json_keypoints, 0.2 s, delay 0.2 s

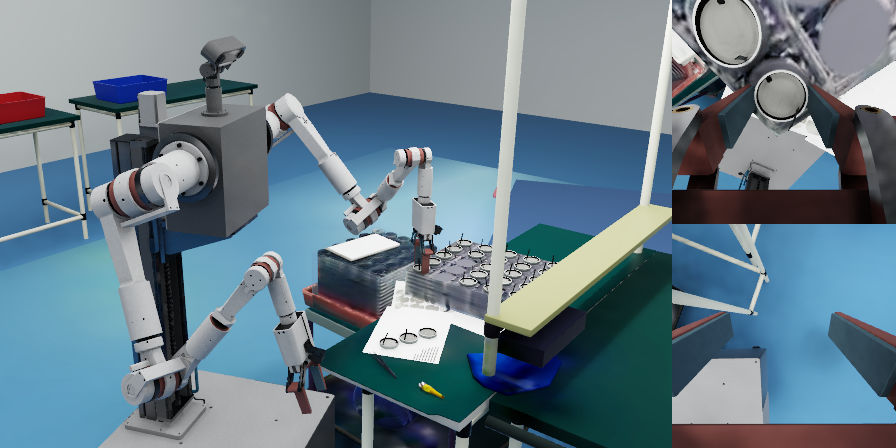R 454 -399 28, 28 1 -96, -2 -100 -2, 78. L 547 240 87, 0 -1 -100, 53 -85 1, 47. Base. Camera 899 -1635 902, -29 89 -34, 95 31 0
{"right": {"points": [420.8, -400.2, 142.9, 455.4, -349.9, 28.6, 453.3, -448.0, 26.9]}, "left": {"points": [547.0, 240.7, 207.3, 565.2, 211.4, 87.5, 529.7, 268.1, 87.0]}, "base": [0.0, 0.0, 0.000]}

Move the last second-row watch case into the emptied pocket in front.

{"right": {"points": [420.4, -400.0, 142.6, 455.2, -349.7, 28.4, 453.1, -447.8, 26.7]}, "left": {"points": [547.2, 240.6, 207.3, 568.4, 206.2, 87.5, 526.4, 273.3, 87.0]}, "base": [0.0, 0.0, 0.001]}
